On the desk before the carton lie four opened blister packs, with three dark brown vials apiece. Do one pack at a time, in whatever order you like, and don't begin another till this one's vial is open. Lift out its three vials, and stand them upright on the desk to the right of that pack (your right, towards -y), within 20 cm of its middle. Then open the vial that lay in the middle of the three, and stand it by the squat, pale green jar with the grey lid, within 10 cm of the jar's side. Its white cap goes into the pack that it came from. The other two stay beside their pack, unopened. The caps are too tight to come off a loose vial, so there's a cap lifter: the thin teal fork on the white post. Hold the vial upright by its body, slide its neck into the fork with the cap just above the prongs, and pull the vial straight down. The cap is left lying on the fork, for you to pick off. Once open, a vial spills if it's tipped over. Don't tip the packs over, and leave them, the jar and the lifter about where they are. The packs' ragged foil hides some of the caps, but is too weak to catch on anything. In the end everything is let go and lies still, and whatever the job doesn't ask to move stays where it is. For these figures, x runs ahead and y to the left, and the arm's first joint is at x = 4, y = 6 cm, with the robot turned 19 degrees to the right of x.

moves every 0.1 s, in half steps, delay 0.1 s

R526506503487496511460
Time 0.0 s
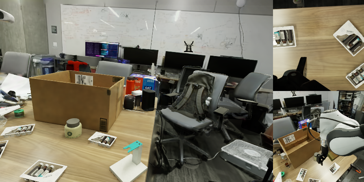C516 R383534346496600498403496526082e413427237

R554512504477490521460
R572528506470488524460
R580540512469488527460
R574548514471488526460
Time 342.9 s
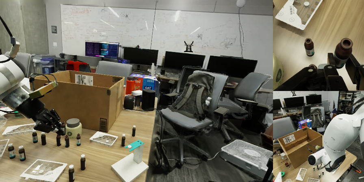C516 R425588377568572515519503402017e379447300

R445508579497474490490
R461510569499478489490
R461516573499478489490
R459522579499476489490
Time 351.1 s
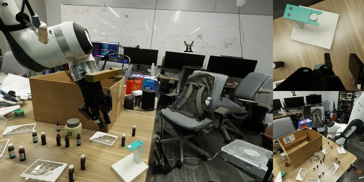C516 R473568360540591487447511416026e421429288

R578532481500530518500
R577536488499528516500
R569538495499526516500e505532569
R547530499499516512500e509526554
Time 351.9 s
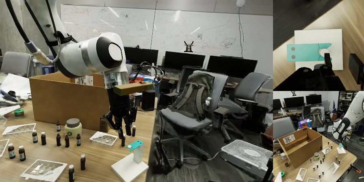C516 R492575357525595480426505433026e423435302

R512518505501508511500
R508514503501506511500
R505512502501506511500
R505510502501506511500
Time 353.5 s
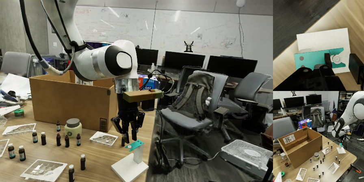C516 R497580358518596478420501440026e425440309

R497496499
R497496499
R497496499
R499496498
hold
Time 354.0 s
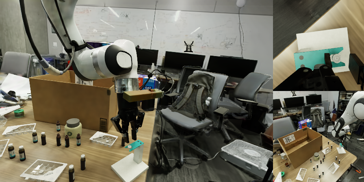C516 R496580358517596478420501440026e425440308

hold
hold
hold
R496502497
hold
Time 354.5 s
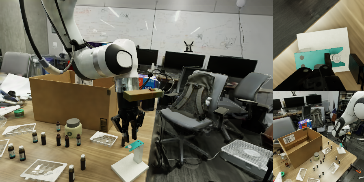C516 R496580358517596478420501440026e425440308

hold
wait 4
R503510501
R503520501
R503526501
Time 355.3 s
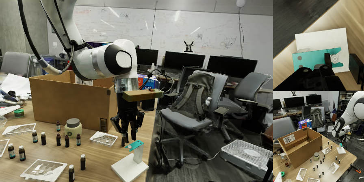C516 R496580358517596478420500440026e425440308

R504528503
R504532504
R505534506
R508532507
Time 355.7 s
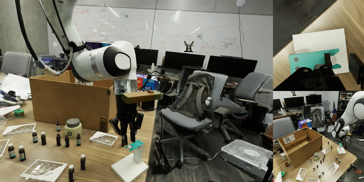C516 R495581357517596477420500440026e425440309

R509532509
R511530508
R511528508
R511526508
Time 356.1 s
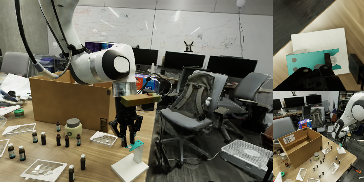C516 R495584357517596477420500440026e425441310

R511522508
R511520508
R512518510
R512518510
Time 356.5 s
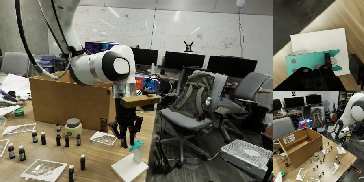C516 R495585357517596477420501441026e425442311

R511514508
R508510507
R505504506
R503500505
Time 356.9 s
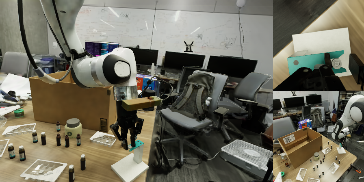C516 R496587357517596478420501440026e426443312

hold
hold
hold
hold
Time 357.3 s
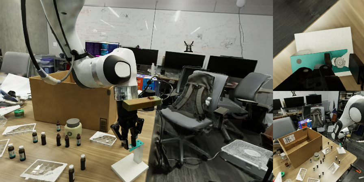C516 R497587358518596478420501440026e426443313

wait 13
R496500497501500502474
R496500497501500502474
R497500499501500502476
R497498499500500500485
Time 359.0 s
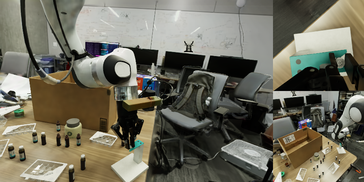C516 R496587358518596478420501440013e426443313

R498492501500500500487
R498486501500500500487
R483472506500494500487
R468460512500486500490
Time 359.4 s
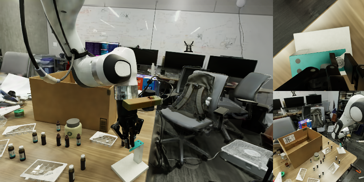C516 R496586358517596479420501440013e425442312

R441466521499478498490
R420474524498474496490
R408486526498472496490
R406494527498474496490
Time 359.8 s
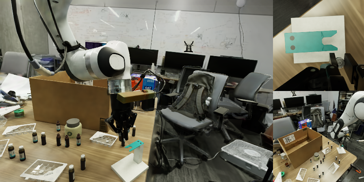C516 R488582362517597481426500433013e423439308

R409498528497476495490
R412500530499480494490
R413502532501480493490
R411502533501482493490
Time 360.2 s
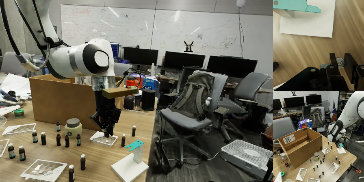C516 R474581366519597482436498424013e418437305

R412502535501482493490
R412504535503484492490
R413506537503484492490
R412506535503486492490e480502501
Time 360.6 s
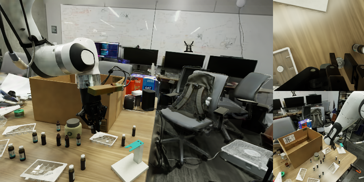C516 R460582371521597484444498417013e414437304

R413508537504486494490e479504504
R414506539504486494490
R418506541504486494490
R417508544503486492490
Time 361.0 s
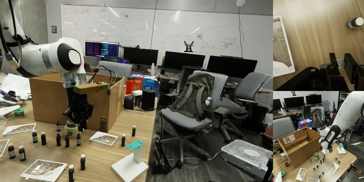C516 R445583375521597486451498413013e411437304

R415510545503486492490
R415514545502486490490
R418518546500486491490
R420522545499486489490
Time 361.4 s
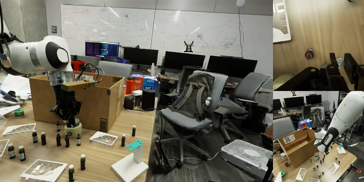C516 R431583380521597490459499409013e408437304

R420524547499486489490
R418528546499486489490
R416530547499486489490
R416530547500488491490
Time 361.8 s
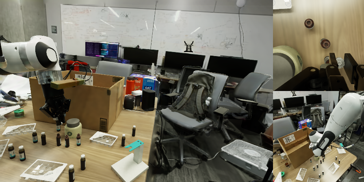C516 R418584385522597492467500406013e403439306

R414532547500488491490e458540537
R413534546500488491490
R413534546500486491490
R416536547500486491490
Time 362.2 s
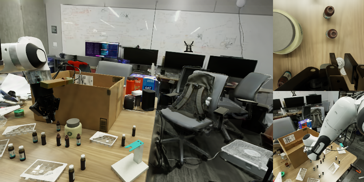C516 R404586390523597494475500403013e399442308

R416538547501486488490
R414540547501486488490
R414544547501484488490
R412546548502484490490
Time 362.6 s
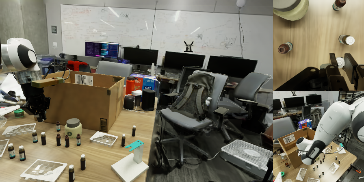C516 R391588394523597496483499401013e394447311

R414548547502482490490
R414552547502482490490
R413554546502480490490
R415556545502478490490
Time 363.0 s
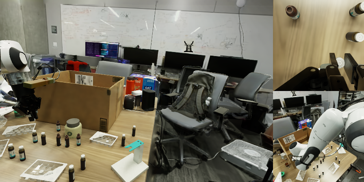C516 R378591400524597498492500400013e388452314

R415562545502474490490
R420566542500472491490e462580539
R428568540500472491490e466580539
R444562535500478491490
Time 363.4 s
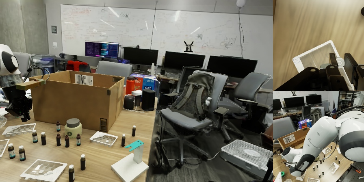C516 R365596404525597502503501400013e384459318

R467566528501484493490
R486566521501490493490
R496564515500494496490
R497556513500496496490
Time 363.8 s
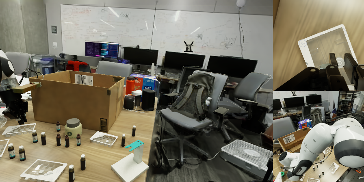C516 R360601406526597503510501401013e381465320

R497552513
R495548512
R494548510
R493546508
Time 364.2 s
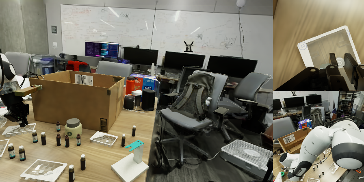C516 R360605407527596502510500401013e380468322

R493548508
R493550508
R494546510
R492542511
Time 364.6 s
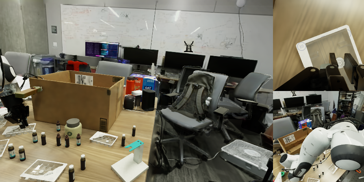C516 R360607407527596502510499401013e380469322

R492536511
R491532509
R493532508
R493532508
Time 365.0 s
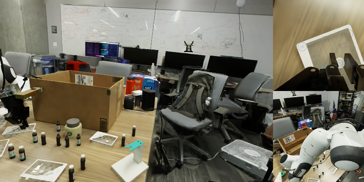C516 R360608407527596502511499401013e380471323

R495530507
R496522506
R497510504
hold
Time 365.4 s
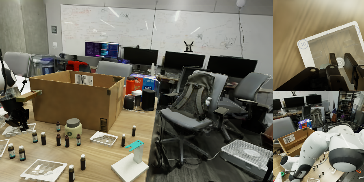C516 R360612408527596503513500401013e379473324

R499494503
R500494500
R502496499
R504496498
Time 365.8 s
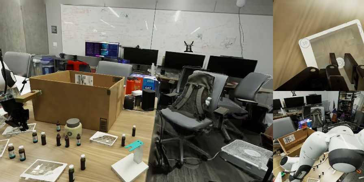C516 R359613408527596504512501401013e379474324

R504496498
R504496498
R504496498
R503496496
R504496498
R504496498
R503496496
R503496496
R503496496
R503496496
R503498496
R502498495
R502500495
R500500496
R500500496
hold
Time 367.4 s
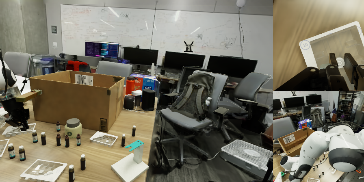C516 R360612408527596504511501401013e379473324

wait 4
R497500499500500500514
R496500502500500500509
R496500502500500500509
R496500502
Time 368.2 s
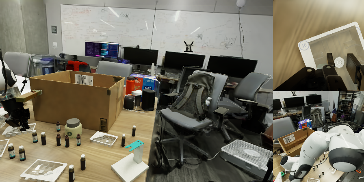C516 R360612408527596504511501401020e379473324

R498476501
R497454499
R499420498
R501398497
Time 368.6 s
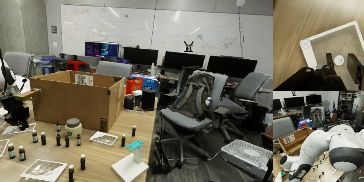C516 R359609408527596504511501401021e380471323

R504376496500498500540
R506362495500498500540
R509356491500498500540
R509354491499496498540
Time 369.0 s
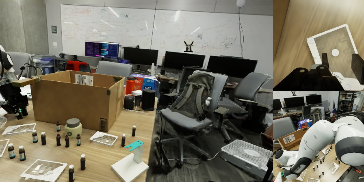C516 R358592409527596504510501401037e382462319

R511400490499496498540
R509446491499496498532
R510486493498496501524
R510508497497496499515
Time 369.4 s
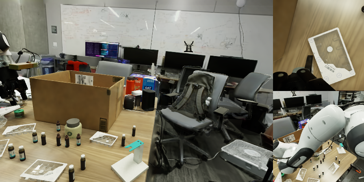C516 R358575408527596504510501401071e386453313

R507512501499496498506
R504508504
R501506506
R499506507
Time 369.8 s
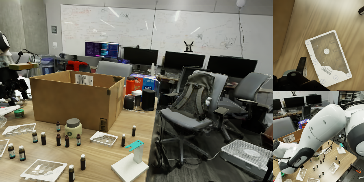C516 R360575407528596503511500401082e386452313

R497506508
R496506506
R495504507
R496502506
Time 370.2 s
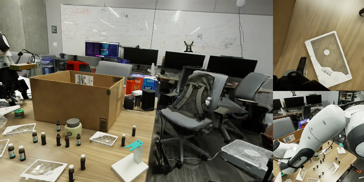C516 R360576407528596504512500401082e386452313

R496500506
R498500505
R497500504
hold
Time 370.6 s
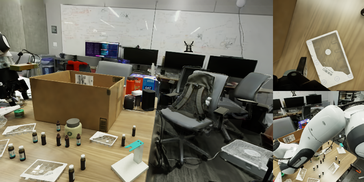C516 R360576408528596504512501401082e385453313

hold
hold
hold
hold
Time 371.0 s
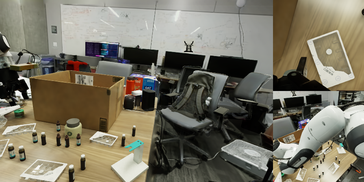C516 R359576408528596504512501401082e385453313

hold
hold
hold
hold
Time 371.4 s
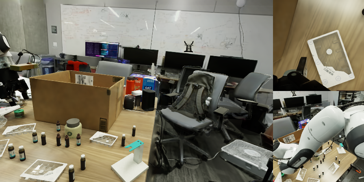C516 R359576408528596504512501401082e385453313

hold
hold
hold
hold
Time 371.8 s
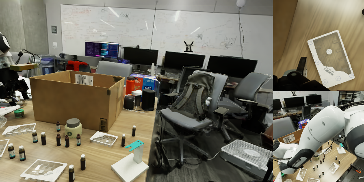C516 R359576408528596504512501401082e385453313

hold
hold
hold
hold
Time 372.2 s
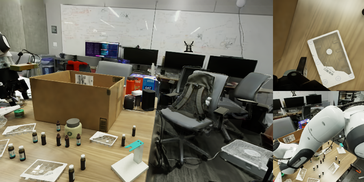C516 R359576408528596504512501401082e385453313

done
